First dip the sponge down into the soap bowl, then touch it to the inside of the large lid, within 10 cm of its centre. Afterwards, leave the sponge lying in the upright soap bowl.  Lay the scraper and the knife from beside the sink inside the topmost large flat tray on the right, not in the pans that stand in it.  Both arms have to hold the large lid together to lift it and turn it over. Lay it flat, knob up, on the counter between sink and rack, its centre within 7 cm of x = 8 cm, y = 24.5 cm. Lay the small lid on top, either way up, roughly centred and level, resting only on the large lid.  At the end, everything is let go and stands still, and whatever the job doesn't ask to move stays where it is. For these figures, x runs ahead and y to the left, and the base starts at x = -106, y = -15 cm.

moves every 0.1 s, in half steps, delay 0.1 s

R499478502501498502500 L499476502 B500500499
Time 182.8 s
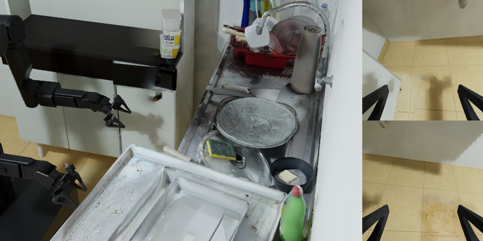C536 R403844607580553473476486404099e287820629 L438844737584553490479515403099e325820771

R500456508501494504500 L497452505499500502500
R501408512501492504500 L498404507
R500380515500490506500 L500370515496500499500
R509354516500488500500 L504348522
R512346513499488498500 L508342521498500492500
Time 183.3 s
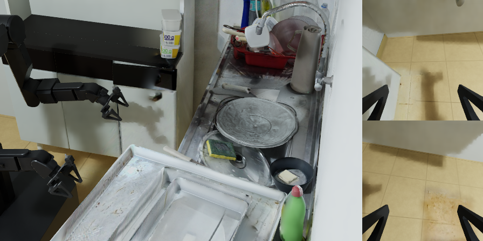C536 R400832610574564478483487402099e289819626 L435830738580560489477513404099e327820772

R507352512498488501500 L502350516497500497500
R505358511498490501500 L503352518497500495500
R505358511498490501500 L500350516497500495500
R504360514498490501500 L497354519497498495500
R503360512498490501500 L498354517497500495500
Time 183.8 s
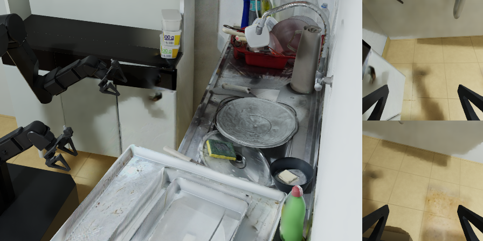C536 R399802614568572487492489401099e302811615 L434799741577563488476510403099e341814777

R504362514501488502500e548298253 L496358518497500497500
R492370500482484509500 L497358519e621328698
R491372505484486508500 L495362520507504496500
R495378526492484508500e549284412 L488368526516504500500e598224687
R496382522494486508500e535304447 L491362521514502496500e563260603
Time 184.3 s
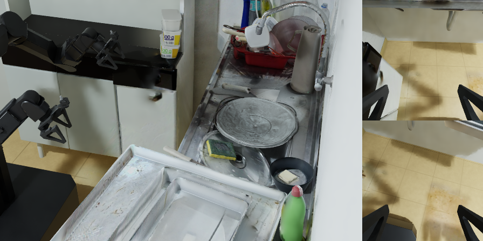C536 R398771617563577495501494400099e314768576 L434766745575564484478502403099e365782804

R494376510493488506500 L486376502504506499500
R496378509496490507500 L488382507502504501500
R498382509498492507500e501348498 L488378516e498344530
R501378502498496507500 L492372523502498499500
R501376496498498507500 L496376524502498501500
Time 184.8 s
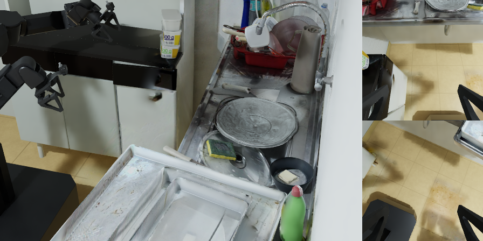C536 R395742624555583503515494401099e320726570 L431735747573566483474504404099e372735819

R502380501500496508500 L501380520499496504500
R505378505500494508500 L503378526499494504500
R505376509502494508500 L501376529497494503500
R506376507502496508500 L502376531497494503500
R505376505500496508500e463368562 L502378522497496505500e451394488
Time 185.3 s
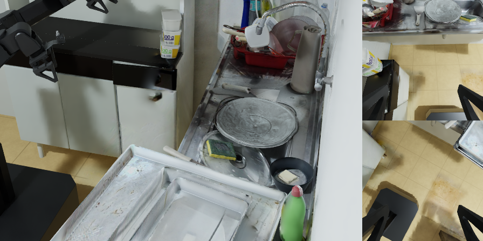C536 R393714628545589510523499403099e315696576 L428705751571568482472503404099e366707820

R508398500499500504500e468392558 L504398515497496505500
R509420494500504500500 L505420509
R507466496 L505468503
R509488495e495480514 L502488501
R504498501e497486511 L503500497
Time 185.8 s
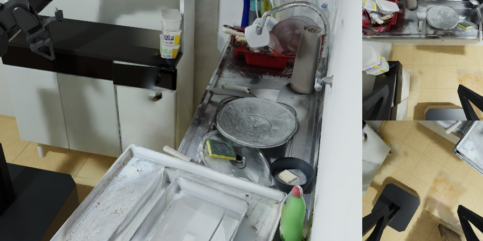C536 R393697628540591512526502403099e309677585 L428686754570569482474500403099e358692818

R502492499 L501500496
R502492501 L501500496
R503492503 L500500494
R502494501 L501498496
R502496501
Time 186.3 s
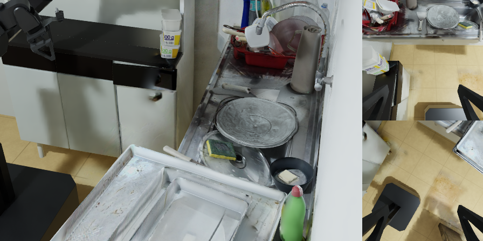C536 R393696629540591511525501403099e309676586 L429686754569570482474501403099e358691818

hold
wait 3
B505499500
B510498499
B515498499
B518497500
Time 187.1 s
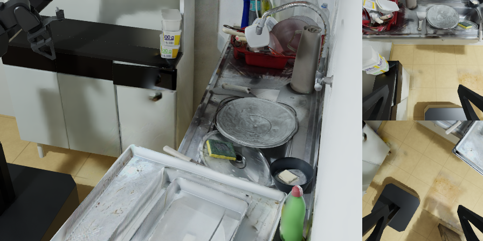C536 R394696628541591511525500403099e309676586 L429686754569570482474500403099e359691817

B520497500
B520496499
B520496499
B520496500
B520496500
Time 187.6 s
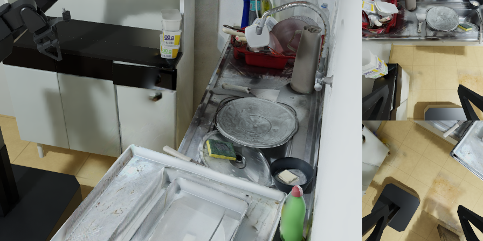C536 R400696626541591511525500403099e315676583 L436686751569570482474500403099e365691815

B520496499
B520496499
B520496499
B521496500
B521496500
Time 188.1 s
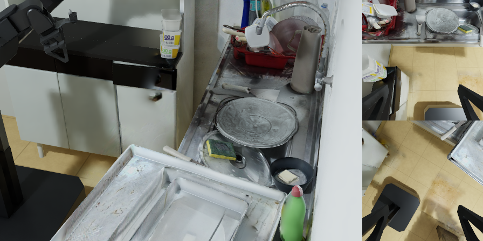C536 R406696624541591511525500403099e321676581 L441686749569570482474500403099e371691813

B521496500
B521495499
B520495499
B520495500
B520496500
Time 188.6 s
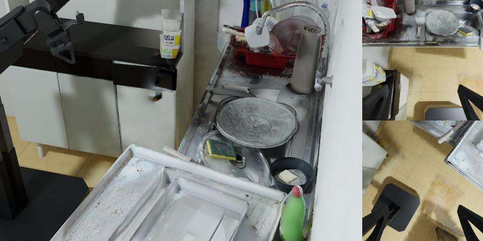C536 R412696621541591511525500403099e327676579 L447686746569570481474500404099e377691810

B520496499
B520496499
B520496500
B520496500
B520496499
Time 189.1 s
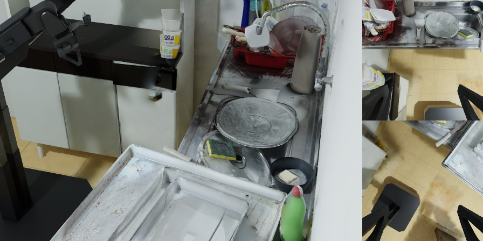C536 R417696619541591511525500403099e332676576 L453686743569570481474500404099e383691808

B520496499
B520496500
B521496500
B521496500
B521496499
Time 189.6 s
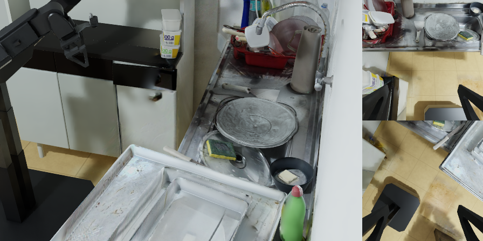C536 R424696616541591511525500403099e339676573 L459686741569570481474500404099e389691805

B521496499
B520495499
B520495499
B520495500
B520496500
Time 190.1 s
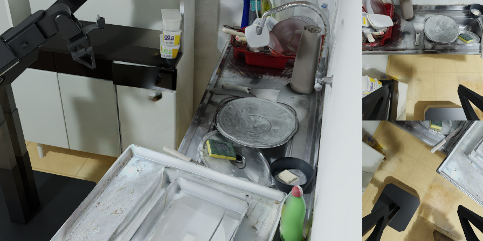C536 R429696613541591511525500403099e344676571 L465686738569570481473500404099e395691803

B520496500
B520496500
B520496499
B520496499
B521496499
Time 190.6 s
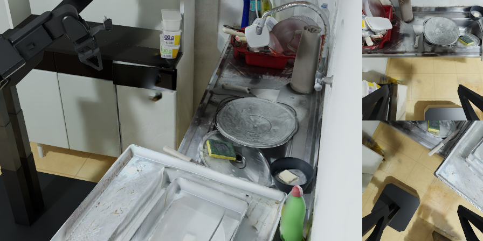C536 R435696611541591511525500403099e350676568 L471686735569570481473500404099e401691800

B521496500
B521496500
B520496499
B520496499
B520496500
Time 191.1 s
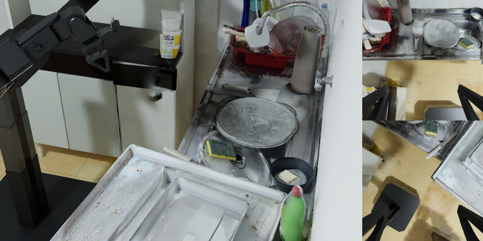C536 R441696608541591511525500403099e356676566 L477686733569570481473500404099e407691797

B520496500
B520496499
B520495499
B520495500
B520495500
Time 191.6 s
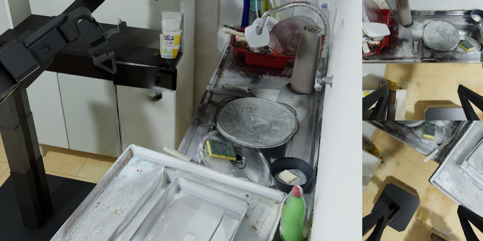C536 R446696606541591511525500403099e361676564 L482686730569570481473500404099e413691795

B521496499
B521496499
B521496500
B520496500
B520496499
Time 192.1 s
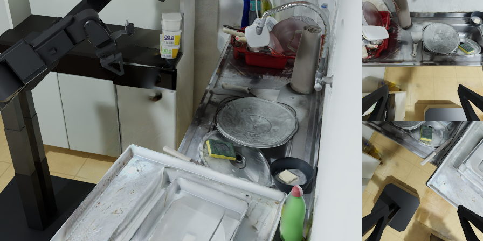C536 R452696603541591511525500403099e367676561 L488686728569570481473500404099e419691792

B520496499
B520496499
B520496500
B520496500
B520496500
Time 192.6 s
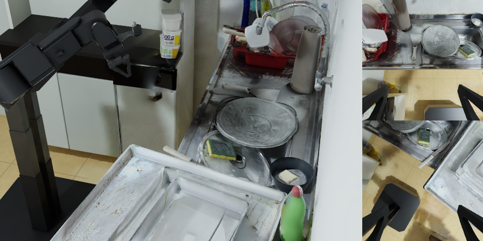C536 R459696600541591511525500403099e373676558 L495686725569570481473500404099e425691790

B520496500
B521496499
B521496499
B521496499
B521495500
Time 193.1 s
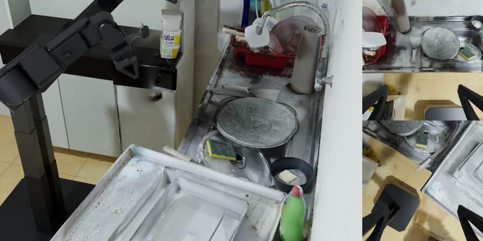C536 R464696598541591511524500403099e378676556 L500686723569570481473500404099e431691787

B520495500
B520495500
B520496499
B520496499
B520496500
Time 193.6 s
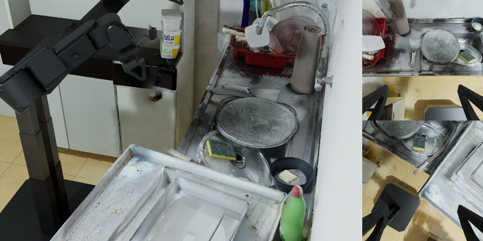C536 R470696595541591511524500403099e385676553 L507686720569570481473500404099e437691784

B520496500
B520496499
B520496500
B520496500
B521496499
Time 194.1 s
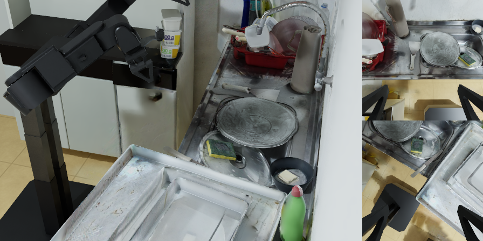C536 R475696593541591511524500403099e390676551 L512686717569570481473500404099e443691782

B521496499
B521496499
B520496499
B520496500
B520496500
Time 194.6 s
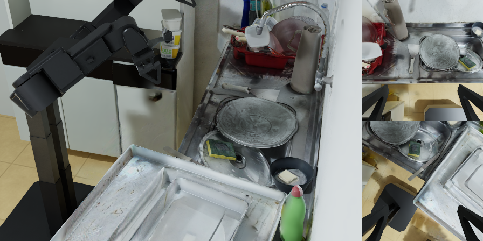C536 R482696590541591511524500403099e396676548 L519686714569570481473500404099e449691779

B520496500
B520495500
B520495500
B520495499
B521496499
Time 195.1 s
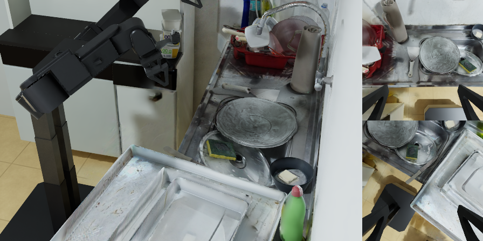C536 R488696587541591511524500403099e402676546 L524686712569570481473500404099e455691777

B521496499
B521496499
B520496500
B520496500
B520496499
